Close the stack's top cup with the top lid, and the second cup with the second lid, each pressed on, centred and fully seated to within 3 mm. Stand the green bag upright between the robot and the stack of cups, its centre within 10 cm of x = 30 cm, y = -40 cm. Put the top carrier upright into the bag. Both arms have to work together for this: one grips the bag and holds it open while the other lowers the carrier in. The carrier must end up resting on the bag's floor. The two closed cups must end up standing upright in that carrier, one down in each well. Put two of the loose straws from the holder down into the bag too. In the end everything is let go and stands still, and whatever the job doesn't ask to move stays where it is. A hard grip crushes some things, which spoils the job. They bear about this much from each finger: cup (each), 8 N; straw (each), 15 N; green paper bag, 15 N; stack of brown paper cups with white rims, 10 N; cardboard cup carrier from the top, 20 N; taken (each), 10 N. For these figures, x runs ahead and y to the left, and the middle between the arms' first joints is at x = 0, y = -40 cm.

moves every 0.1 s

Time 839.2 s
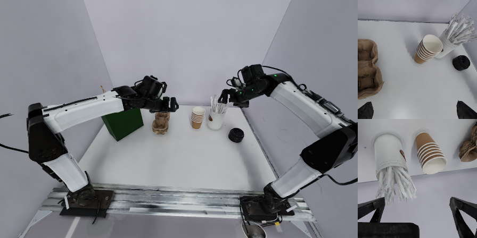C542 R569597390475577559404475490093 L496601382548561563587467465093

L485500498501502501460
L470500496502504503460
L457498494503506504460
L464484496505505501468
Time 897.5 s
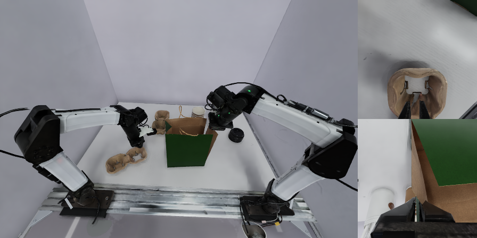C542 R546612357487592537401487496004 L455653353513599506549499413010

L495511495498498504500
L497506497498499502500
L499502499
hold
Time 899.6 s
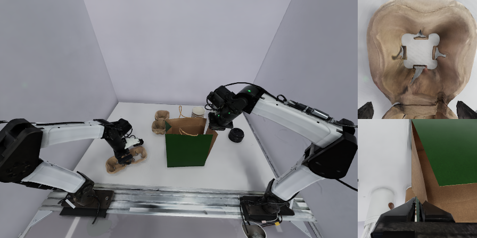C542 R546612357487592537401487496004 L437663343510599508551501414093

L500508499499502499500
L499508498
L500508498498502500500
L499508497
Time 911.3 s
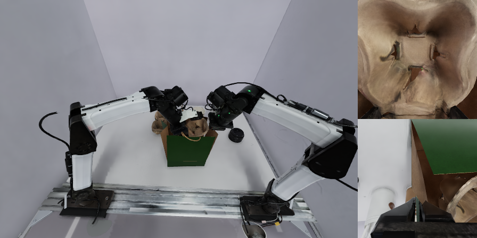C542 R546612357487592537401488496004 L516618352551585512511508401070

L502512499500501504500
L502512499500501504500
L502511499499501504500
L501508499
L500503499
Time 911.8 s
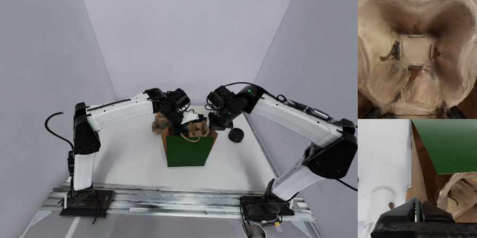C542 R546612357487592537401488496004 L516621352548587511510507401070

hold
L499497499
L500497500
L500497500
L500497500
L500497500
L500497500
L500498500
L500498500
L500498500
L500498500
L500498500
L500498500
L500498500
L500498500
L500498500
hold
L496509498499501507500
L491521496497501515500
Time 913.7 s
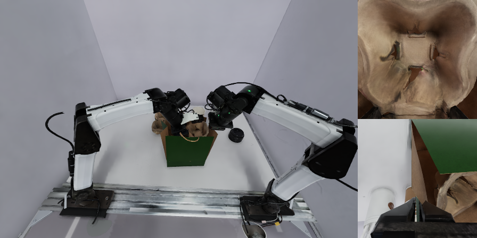C542 R546612357486592537401487496004 L516621352547588511509507401070

L496529498497502517500
R502500499 L501542500497502517500
R502501499 L503552500496502516500
R502501499 L504553500496501513500
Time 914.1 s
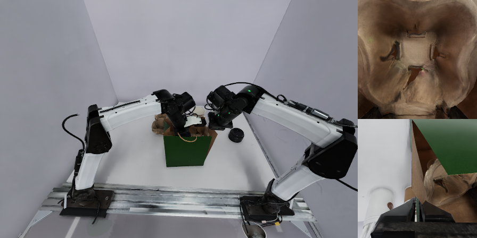C542 R546612357486592537401486495004 L517626352539592509506507400070

R502501499 L504549501496501510500
R502501500 L504547501497500508500
R502501500 L504549502497500507500
R502501500 L504554502496499508500
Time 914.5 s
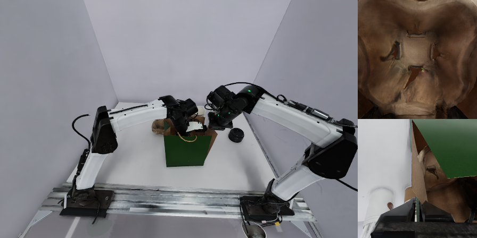C542 R546612357486592537401486496004 L518636351533594506505504400070

R502501499 L503557502496499508500
L502555501497499507500
L500549500497499506500
L498544499497499506500
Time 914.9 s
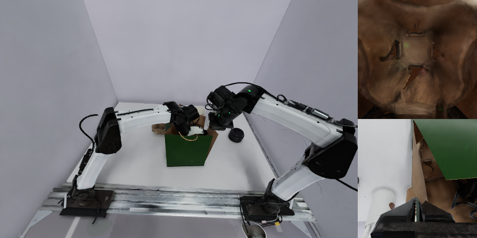C542 R547612357487592537401488496004 L520645352531595505504504400070

L496545498496498507500
L495541497496498507500
L495537497496498507500
L494535497496498507500
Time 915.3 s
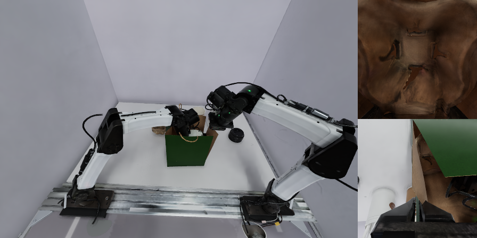C542 R547612357487592537401488496004 L519649351529596504504503400070

L493535497496498507500
L493536497496498507500
L493534497496498507500
L493531497496498507500
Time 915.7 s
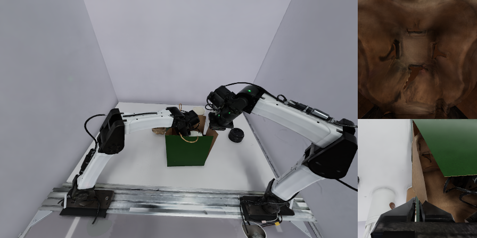C542 R547612357487592537401488496004 L519652351528596503504502400070

L493529497496498506500
L493527497497498506500
L493526497497498506500
L493525497497498506500
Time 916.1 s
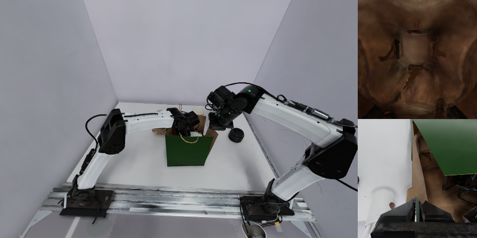C542 R547612357487592537401488496004 L519654351526596502504501400070

L494523498497498505500
L495517499498498504500
L497507500
hold
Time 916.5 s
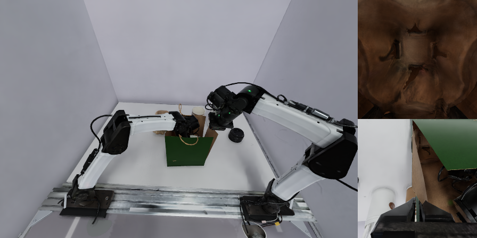C542 R547612357487592537401487496004 L517659350522597500505499400070

L499498501
L499498501
L499498501
L499498501
L499498500
L500498500
L500497500
L500497500
L500497500
L500497500
L500497500
L500497500
L500497500
L500497500
L500497500
L500497500
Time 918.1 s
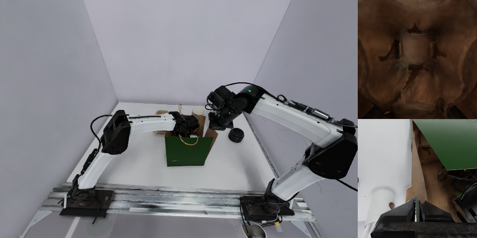C542 R547612357487592537401487496004 L517660350522597500506499400069

L500498500500501500514
L500498500500501500507
L500498500
L500498500
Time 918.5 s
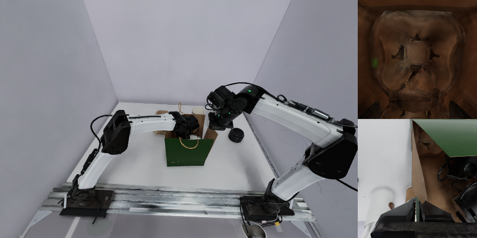C542 R546612357487592537401487496004 L517660350522598500506499400076

L501498501
L501498500
L501497501
L501497500
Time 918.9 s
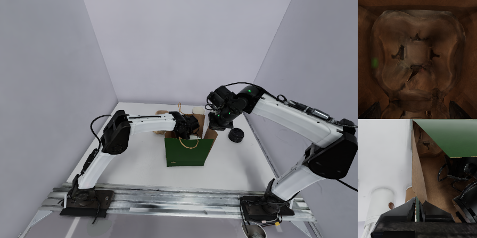C542 R546612357486592537401487496004 L517660350522598500506499400076

L501498501
L502498500
L502498501
L502498501
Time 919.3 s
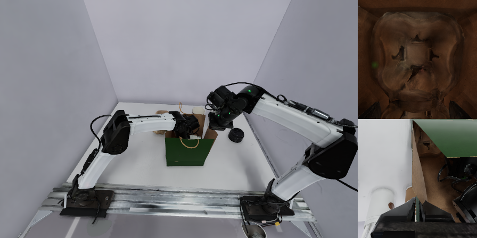C542 R546612357486592537401487496004 L517659350522598500505499400076

L501500501
hold
hold
hold
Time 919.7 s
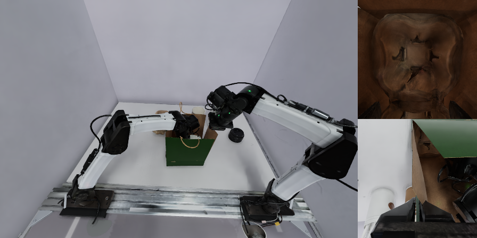C542 R546612357486592537401487496004 L517659350522598500505499400076

L501501500500500500460
L501501500500500500460
L500502499500500500468
L499502499499499500493
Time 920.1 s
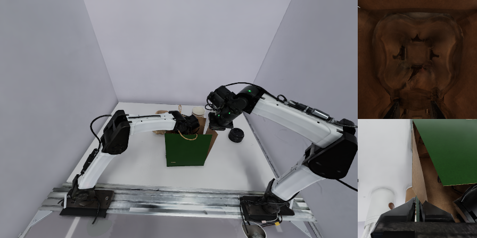C542 R546612357486592537401487496004 L517659350522598500505499400033

L497495499
L496487499499500500500
L495477498500500499500
L494467497
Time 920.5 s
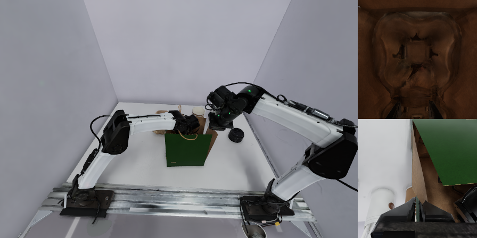C542 R546612357486592537401487496004 L517658350521598500504499400031

L495454497501501496500
L496444498502501494500
L496452498501500494500
R501500501 L497451499501500492500
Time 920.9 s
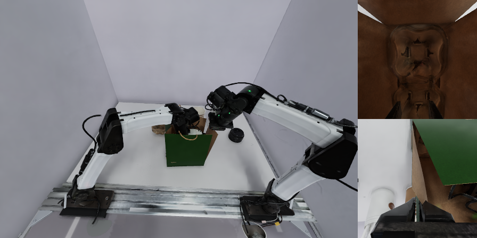C542 R546612357486592537401487496004 L517645350527596503503502400031

R503500500500501498500 L498454500501500491500
R503500500 L499457500500500490500
R503500500500501496500 L502451502501500486500
R502500500500500494500 L504445501502500483500
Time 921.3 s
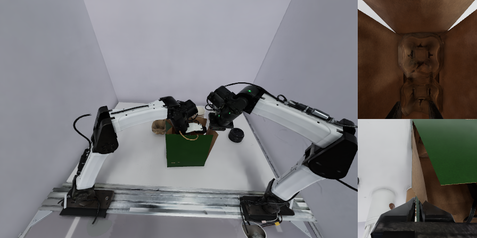C542 R547612356487592536401488496004 L518635351534594504502504400031

R502500500500500493500 L506447502502501483500
R501500501500501493500 L507459502501501486500
R500500503501501495500 L507475502500500490500
R499500503501501497500 L505487502500500493500
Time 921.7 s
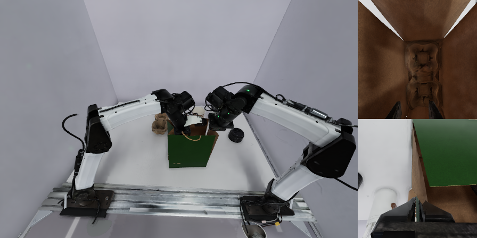C542 R547612356491593536400492495004 L518626351543590506502505400031

R500500503 L504491501500500495500
R500500504 L503491501500499495500
R499500503 L502492501499499496500
R499500503 L502493501499499496500
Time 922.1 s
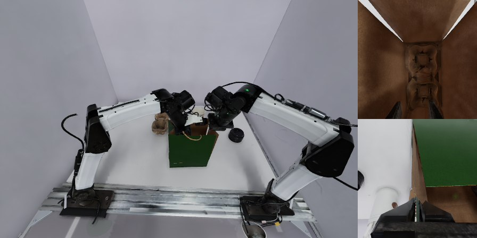C542 R547612356492593536400494495004 L519624351545589506502506400031

R499500502 L500495500
hold
hold
L500503500
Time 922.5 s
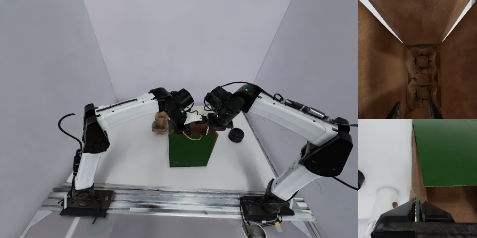C542 R547612356493593536400494496004 L519622351548588506502506400031

L500503500
L500503500
L500503500
L500503500
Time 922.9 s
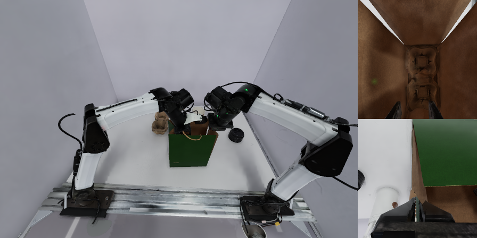C542 R547612356493593536400494496004 L520622351548588506503505400031

L500503500
L500503500
L500503500
L500503500
L500503500
L500503500
L500503500
L500503500
L500503500
L500503500
R500486493498495503540 L503488500502501493500
R501471485495490506540 L507474501503501486500
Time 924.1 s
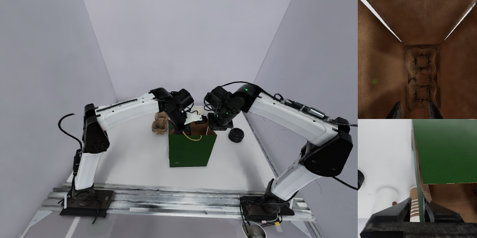C542 R547611356492593537400493495029 L520623351548588505503505400031

R505464489498483508540 L505458498504502479500
R510465491500476508540 L504437497505502474500
R518477496502474505540 L498424494505502472500
R519481499504472504523 L495422492504502473500
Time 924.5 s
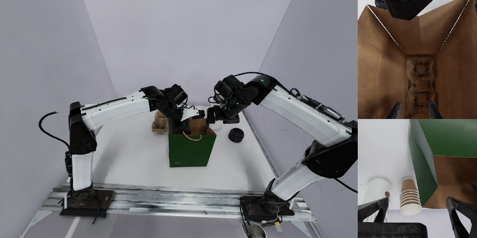C542 R549603358482591538402488484083 L519615351560580506503506400031

R514485498505474503500 L494438491502503479500
R513493501505473501500 L489448490500503483500
R513500504505473500500 L485454490498504486500
R514503505505475499500 L482458490498503487500
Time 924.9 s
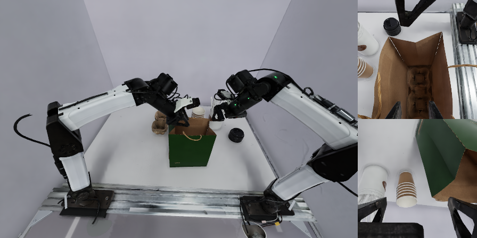C542 R556599363476589539407490464087 L516599349573568505502506400031

R517503507506474499500 L476454495498503487500
R517501507507472500500 L471454499499502487500
R513499504506474501500 L474462501499502489500
R514500506507475501500 L477470512499501491500
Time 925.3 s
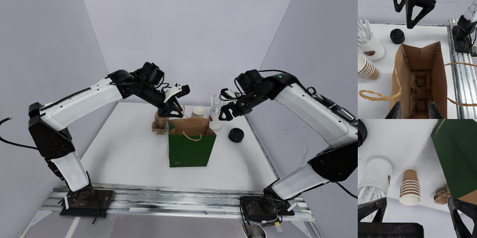C542 R565600369474588539414497450087 L508588351580560506505503400031

R514501507507474501500 L481476520500501492500
R513503506507475501500 L485480524500501493500
R519505511507478502500 L489484532501500494500
R521508513507481502500 L495493536500500496500
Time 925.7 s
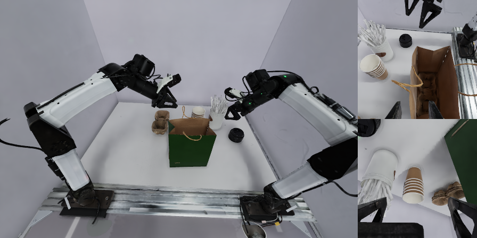C542 R573602374470587540422502438087 L503582361583555509509502400031

R522510515507483502500 L498500538499500497500
R524514516506488503500 L497503538499499498500
R523517516504492503500 L495502536499499498500
R523521517503495504500 L495498534500499497500
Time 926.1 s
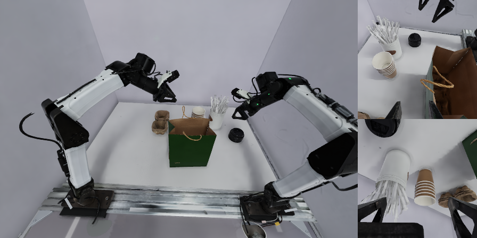C542 R584605380471585544424507436087 L502584375583555512515499401031

R515517513502496504500 L497496524
R515519512502498505500 L497496527501500497500
R517520512501500505500 L498496530502500497500
R522523514501503506500 L498494538503498497500
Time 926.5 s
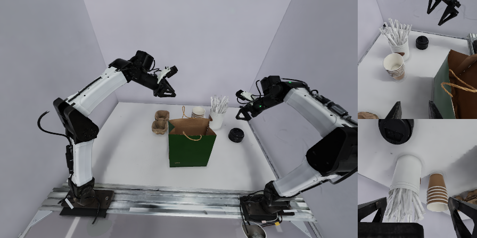C542 R593610385474585546421508440087 L501584385584553515518499402031

R517519511501502505500 L497497530503499498500
R516522512502502505500 L498500516
R515522513503501505500
R520527516503502505500 L501496495501503499500
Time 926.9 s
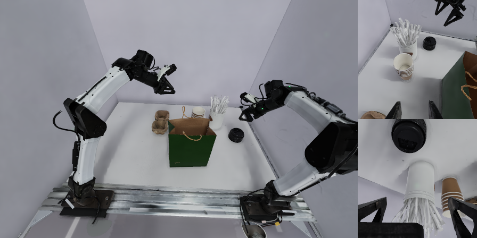C542 R601617389478584549416509447087 L500585392583552518521499402031

R515522512502500505500 L502494496502503499500
R511525514503500505500 L502494496502503499500
R506528515504499505500 L501494497502503499500
R506533517504499505500 L502497498
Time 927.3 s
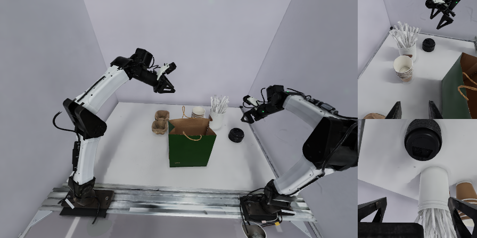C542 R608623393481584551413510452087 L500583391584551517520501402031

R502541516502499505500 L501502499
R498544514502499505500 L501505500
R492542511502498505500 L501504501
R491528508503498505500 L500503501
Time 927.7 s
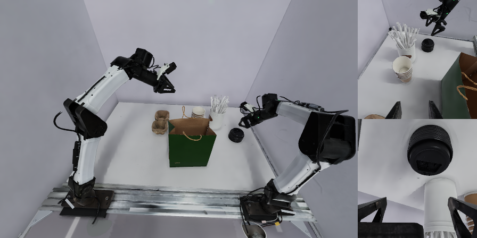C542 R611638397482585550412509454087 L500583391584551516518501402031

R490523504501498505500 L500503500
R488519499500497505500
R486522495497497506500
R485525491495496506500
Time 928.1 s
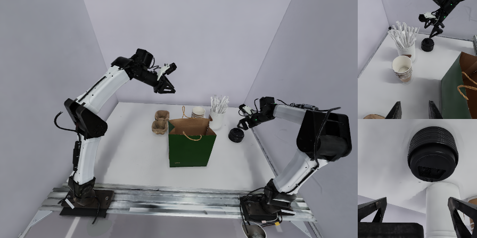C542 R611643399482584551412508454087 L500583391584551516518501402031

R485523491495496506500
R485519491496496506500
R485515491497497505500 L500498500
R485514491497497505500 L500496500
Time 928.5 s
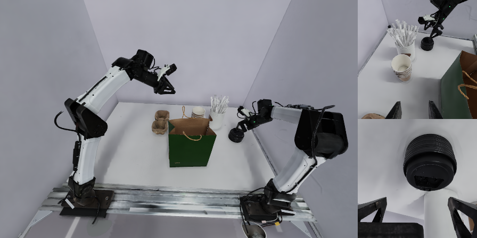C542 R610648398481586548412506454087 L500584391584552515518500402031

R485515491497497505500 L500496500
R486516491497497505500 L500496500
R488514491497497505500 L500496500
R488511491497497505500 L500496500
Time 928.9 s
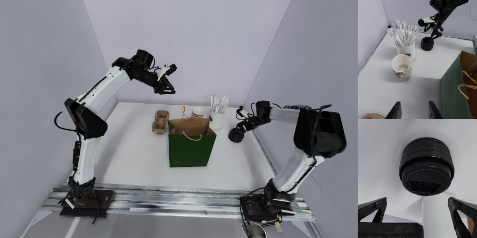C542 R609650397481586546412505453087 L500584391584552515518500402031

R488507492498497505500 L500496500
R489506493498497505500 L500496500
R489506493498497505500 L500496500
R489506492498497505500 L500496500
R489505493498497505500 L499496501
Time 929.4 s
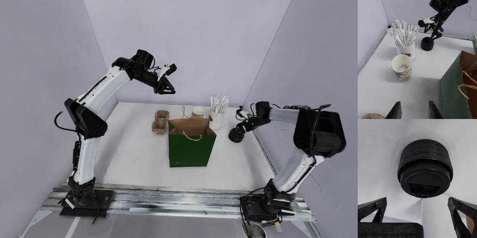C542 R609651397479587545412504453087 L500584391584552515518500402031

R490504494499497504500 L499496500
R493500498500498503500 L500497500
R496499499
R499498500
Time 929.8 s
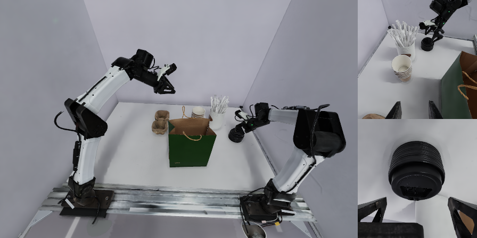C542 R606652395476586544413501451087 L500584391584552516518500402031

L499498501
hold
hold
hold
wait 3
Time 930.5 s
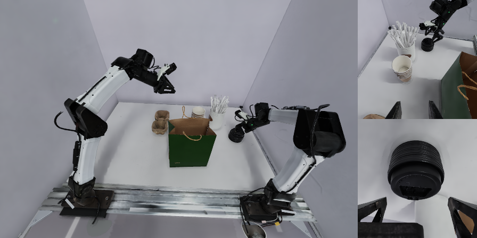C542 R606652395475586544413500451087 L500583391584551516518500402031

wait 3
R501504501
R501508501
R501512501
R501512500
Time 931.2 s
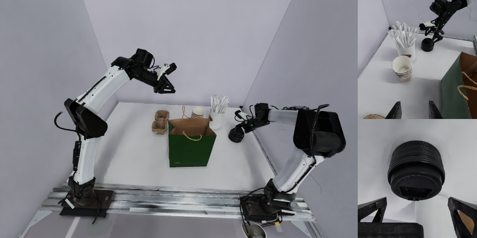C542 R606653396475586545413501451087 L500583391584551516518501402031

R501513501
R501514501
R501517501
R501518500
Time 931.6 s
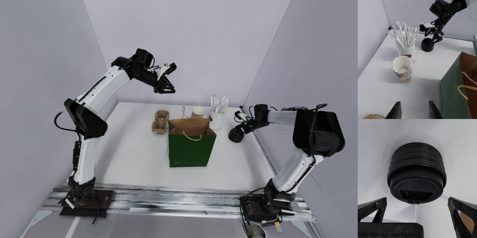C542 R606655396475586545413501451087 L500583391584551516518501402031

R501517500
R501513500
R501509500
R501508500
